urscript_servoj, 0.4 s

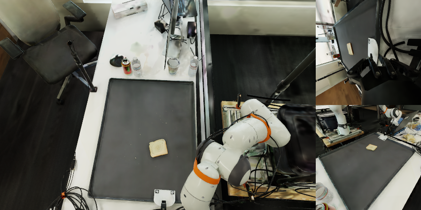R joints 36 61 25 -69 -47 81 69, 450 379 38, 0 -74 -68, -2 68 -74, 30. Camera 473 392 1272, 3 -45 -89, -100 -6 -1
servoj([0.6254, 1.0721, 0.4401, -1.2057, -0.8205, 1.4197, 1.2073])
rq_move(168)

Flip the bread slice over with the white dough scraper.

servoj([0.5922, 1.0062, 0.4503, -1.3086, -0.8190, 1.4756, 1.2282])
rq_move(169)
